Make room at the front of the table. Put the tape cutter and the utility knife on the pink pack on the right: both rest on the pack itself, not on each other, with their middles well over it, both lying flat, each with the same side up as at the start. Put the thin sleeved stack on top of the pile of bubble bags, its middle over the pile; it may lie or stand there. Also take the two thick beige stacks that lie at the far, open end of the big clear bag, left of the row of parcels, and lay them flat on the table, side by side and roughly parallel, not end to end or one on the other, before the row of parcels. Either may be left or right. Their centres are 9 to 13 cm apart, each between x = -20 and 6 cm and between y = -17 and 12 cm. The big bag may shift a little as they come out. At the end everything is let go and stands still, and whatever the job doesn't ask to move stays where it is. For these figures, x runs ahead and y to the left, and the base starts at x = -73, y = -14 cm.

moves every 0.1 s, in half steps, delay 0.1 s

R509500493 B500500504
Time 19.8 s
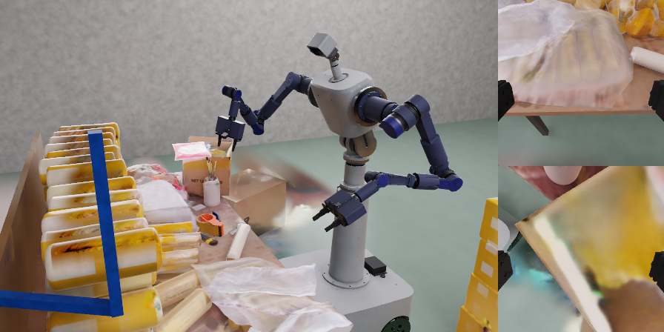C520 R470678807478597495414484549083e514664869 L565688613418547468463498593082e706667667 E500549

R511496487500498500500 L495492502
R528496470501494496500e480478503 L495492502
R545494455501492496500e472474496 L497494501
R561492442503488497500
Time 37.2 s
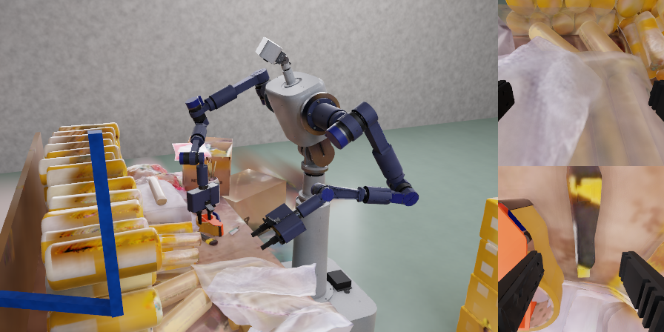C520 R452722680500600500430501429045e442626764 L507688581417547471466498594082e649667633 E489560

R503502496
hold
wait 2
R498514500
R498526500
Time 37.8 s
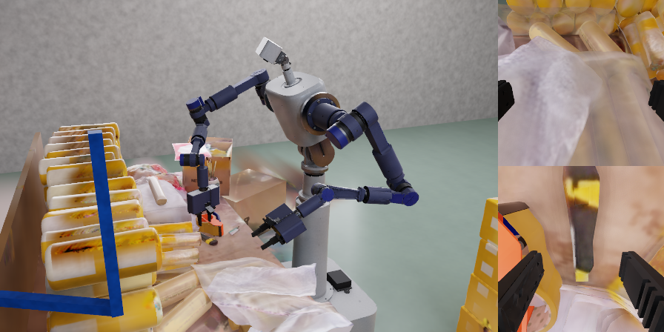C520 R452724680500600500429501429045e443628763 L507688581417547471466498594082e649667633 E489560

R496548497500498500500
R495570495
R498564498
R500552500
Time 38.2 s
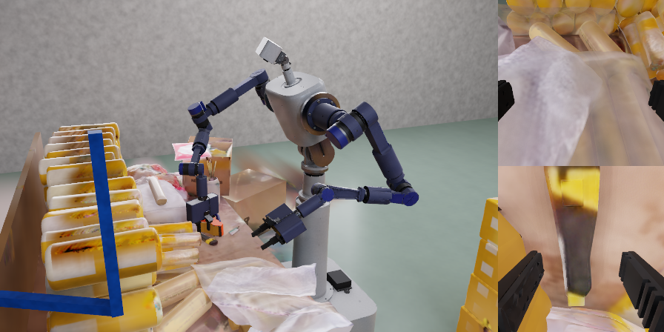C520 R451736679500600500430500429045e447633761 L507688581417547471466498594082e649667633 E489560

R500540500
R502532500
R502518500500498500460
R502504500500498500460
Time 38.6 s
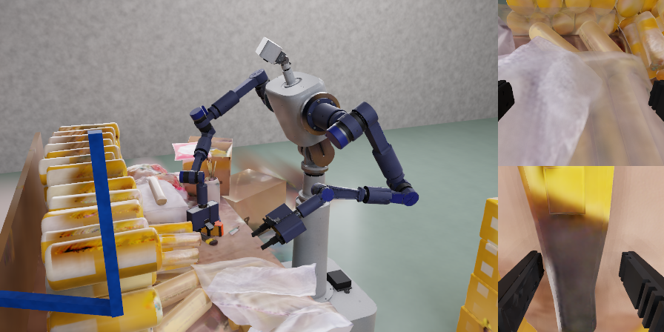C520 R451742679500600500430501428031e449637760 L507688581417547471466498594082e649667633 E489560

R500500500500500500469
R500500500500500500470
R500500500500500500470
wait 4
R500488500
R500474500
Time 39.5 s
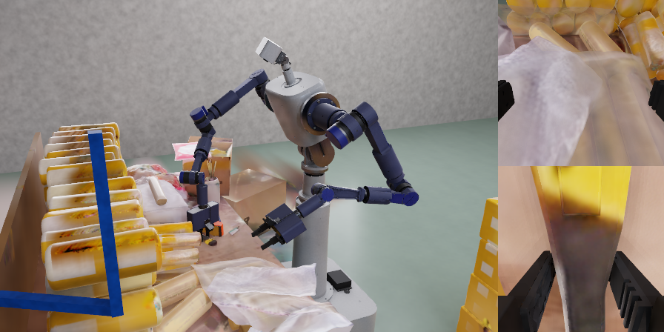C520 R451742679500600500431501428031e448636760 L507688581417547471466498594082e649667633 E489560

R502444500
R502418500
R498396512500502500490
R493384527500506500490
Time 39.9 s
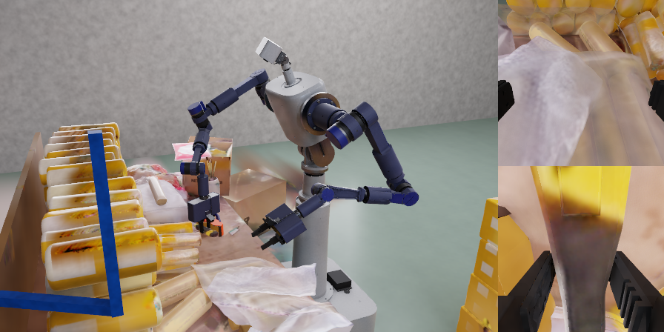C520 R452726680501600501430501428031e443629764 L507688581417547471466498594082e649667633 E489560

R485394556500532502490
R481406580500558502490
R476418595500562500490
R473424601500560500490
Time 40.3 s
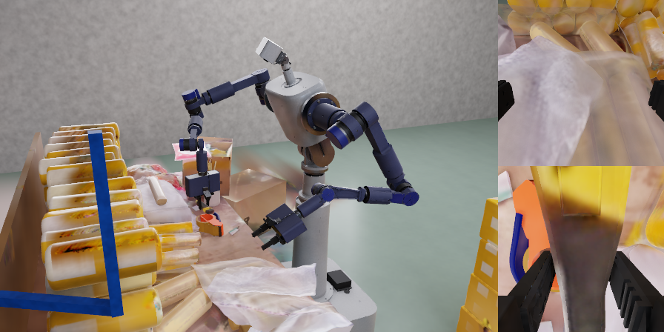C520 R449705696500600501409500458031e433618779 L507688581417547470466498594082e649667633 E489560

R475426603500560500490
R475424601500560500490
R473426601500560500490
R473426601500560500490
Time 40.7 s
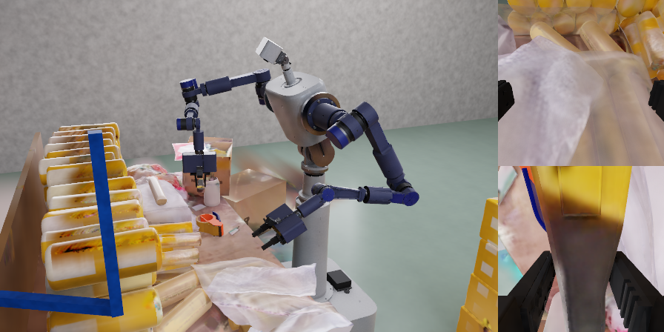C520 R444688718501600501400501505031e428608802 L507688581417547470465498594082e650667633 E489560

R474428603500560500490
R474428603500562502490
R473438609500564502490
R473448613500564500490
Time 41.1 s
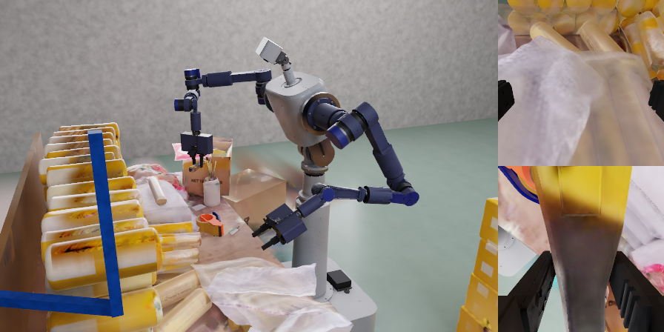C520 R439674740500600501414500551031e430600826 L508688581417547470465498594082e650667633 E489560

R474460619500556500490
R473470623500548500490
R475482626500548500490
R475492626500548500490
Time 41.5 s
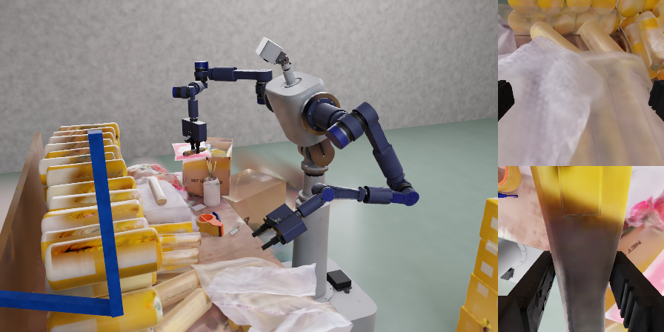C520 R434667766500600501441500581031e440594852 L508688581417547470465498594082e650667633 E489560

R475498626500546500490
R477502624500546500490
R481514598500540500490
R485524575500532500490
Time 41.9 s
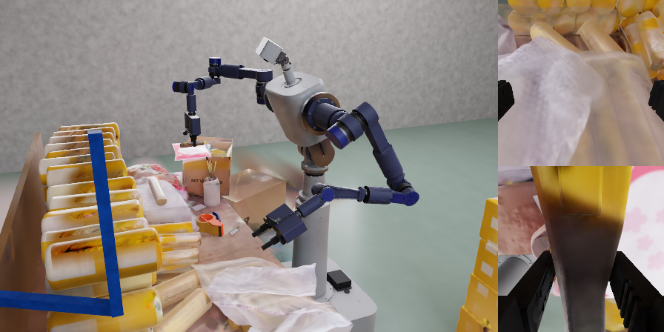C520 R429667791500600501471499596031e455592871 L507688581417547470466498594082e649667633 E489560

R492536547500516500490
R496546524
R498540510
R501532504
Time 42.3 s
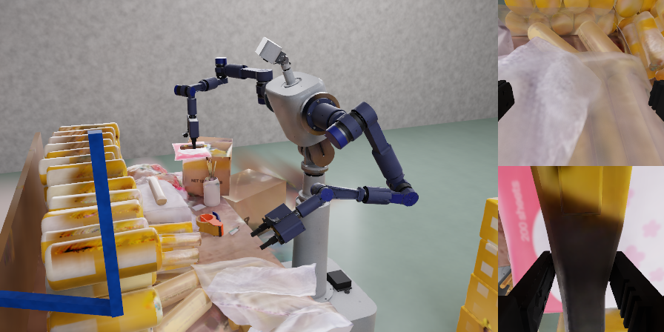C520 R429675798500600500479500598031e462593877 L506689582417547471466498594082e649667632 E489560

R500516500500500500516
R500504500500500500516
R500500500500500500511
hold
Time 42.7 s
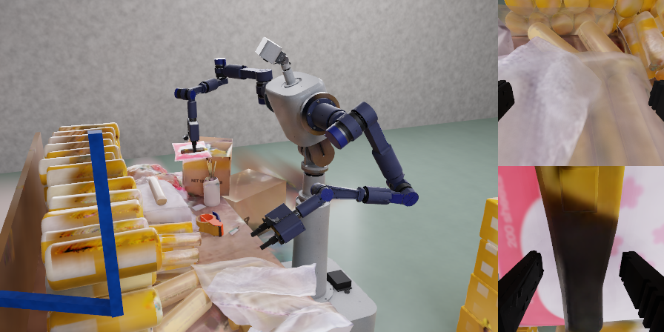C520 R429678798501600500479500598046e462594878 L506689582417547471466498594082e649667632 E489560

hold
hold
R500486500
R500474500
R502458490
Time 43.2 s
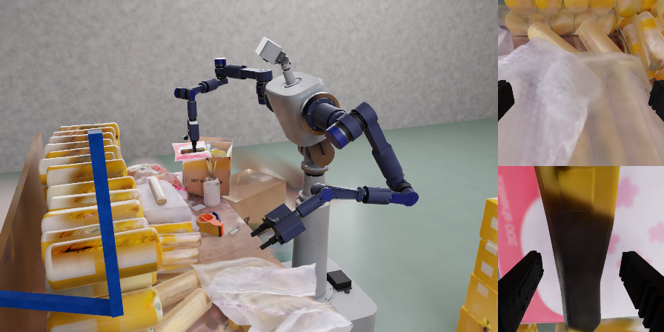C520 R429676799501600501479499598046e461593877 L506689582417547471466498594082e649667632 E489560

R505444483
R507458469500484500508
R512476453500466500508
R523490421500450500500
